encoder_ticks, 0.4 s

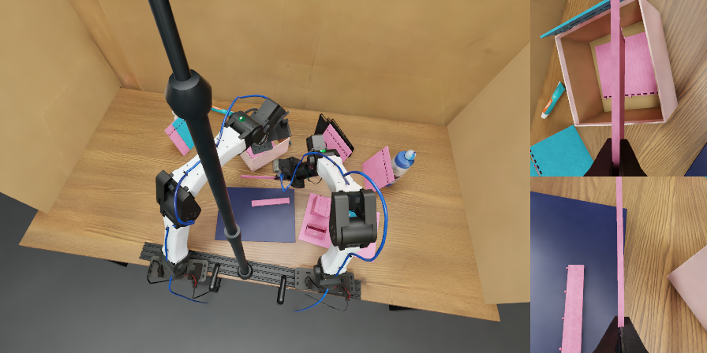R joints 10 99 68 -45 -47 -85, 325 -69 136, 3 74 -67, 98 11 17, 3. L joints -37 113 117 -66 -18 36, 415 2 253, 55 -2 -83, -78 -37 -50, 5. Camera -126 -47 1003, 46 2 -89, 8 -100 1
2166,3178,2819,1532,1517,1076,3,1623,3334,3383,1299,1838,2458,5

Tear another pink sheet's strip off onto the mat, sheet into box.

2249,3150,2713,1701,1605,1216,0,1563,3512,3527,1312,1540,2343,0
